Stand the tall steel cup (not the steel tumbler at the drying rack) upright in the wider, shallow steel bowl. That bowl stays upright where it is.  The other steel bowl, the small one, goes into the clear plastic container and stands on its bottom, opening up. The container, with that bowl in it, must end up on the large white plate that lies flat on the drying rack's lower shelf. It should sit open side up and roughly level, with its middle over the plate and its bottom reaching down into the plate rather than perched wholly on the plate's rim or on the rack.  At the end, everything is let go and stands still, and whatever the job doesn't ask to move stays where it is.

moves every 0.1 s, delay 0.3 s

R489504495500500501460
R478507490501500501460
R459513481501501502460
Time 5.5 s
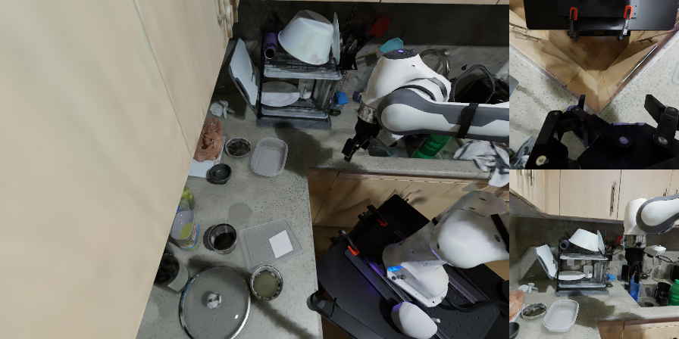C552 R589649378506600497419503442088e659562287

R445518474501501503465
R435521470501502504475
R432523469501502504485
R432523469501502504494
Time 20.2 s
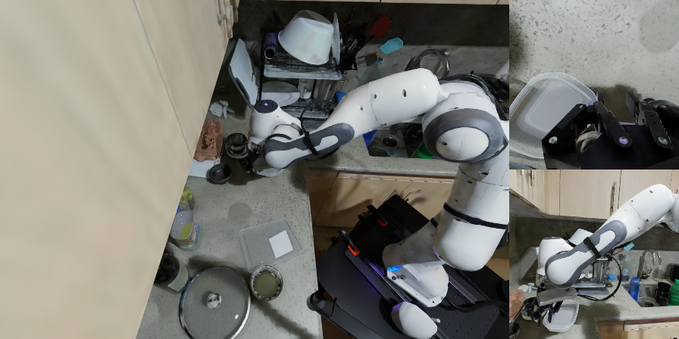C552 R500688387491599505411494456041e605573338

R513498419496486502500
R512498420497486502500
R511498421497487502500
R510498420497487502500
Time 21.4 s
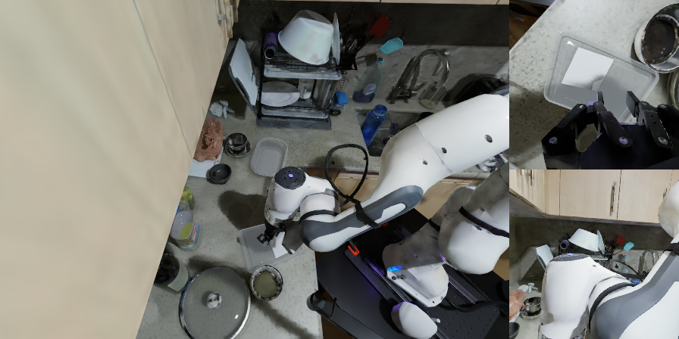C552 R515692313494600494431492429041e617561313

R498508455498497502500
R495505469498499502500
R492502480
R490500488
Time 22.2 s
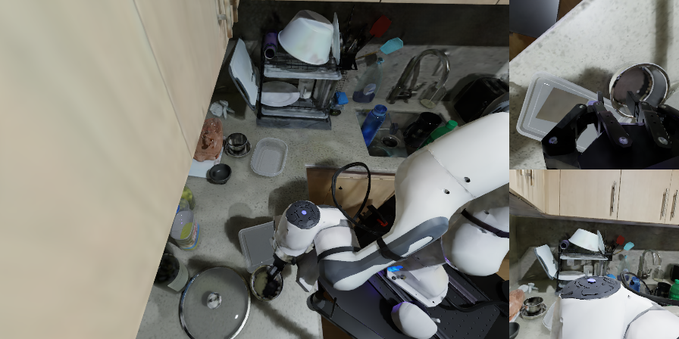C552 R520696295493600493435490424040e618561309

R492499496
R494500498
R497501500
R500500502
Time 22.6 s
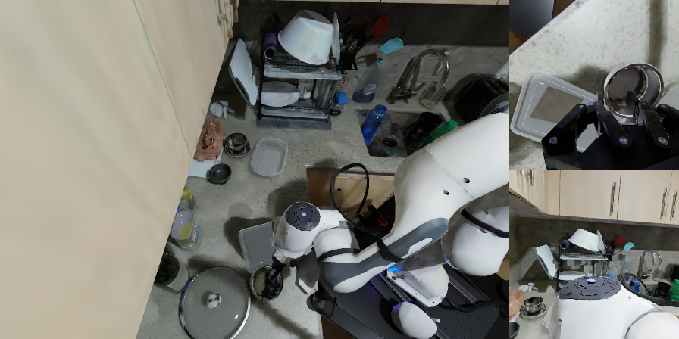C552 R517695293492599492436489424040e617561309

R501500502
R502499502
R502499502
R502499501
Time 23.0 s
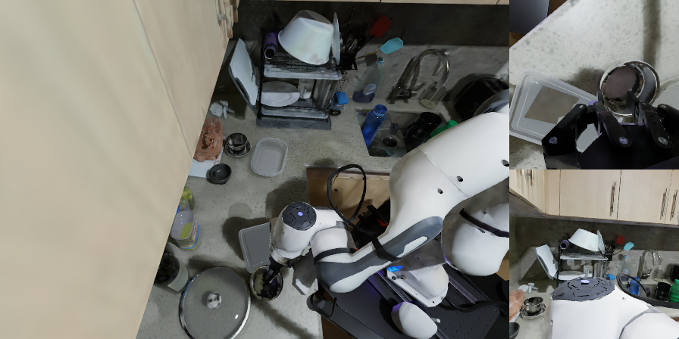C552 R516696293492599491436488424040e616562310

R502499501
R502499501
R502499501
R502499501
R502499501
R502499501
R502499501
R502499501
R501499501
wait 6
R502507500500503500500
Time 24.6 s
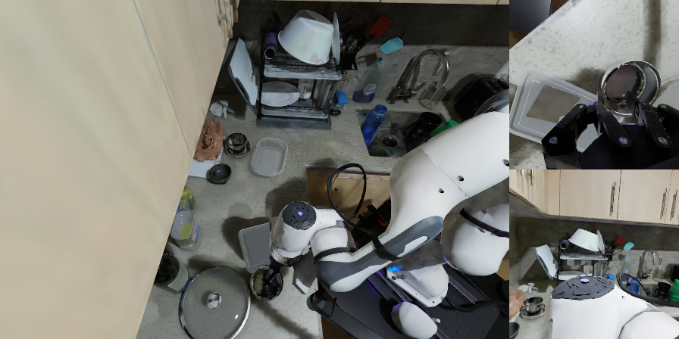C552 R516695293492599491436489424040e616562310

R503514500500506500500
R503521500500508500500
R502527499499510501500
R500531498499511501500
R499533496498512501500
R498532494498511501500
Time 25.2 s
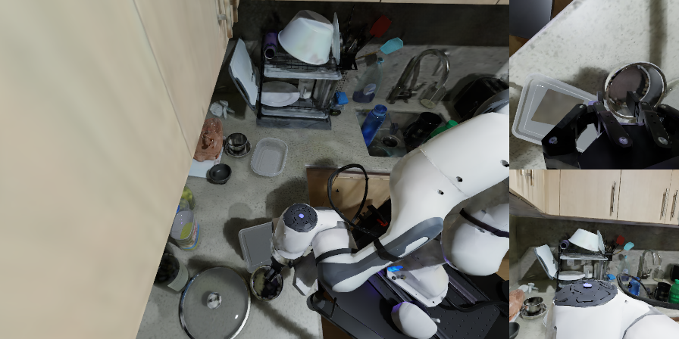C552 R518698294493600493432491428040e615562311

R497530493498510502500
R496522493498507502500
R496515493498504502500
R495510494498502502460
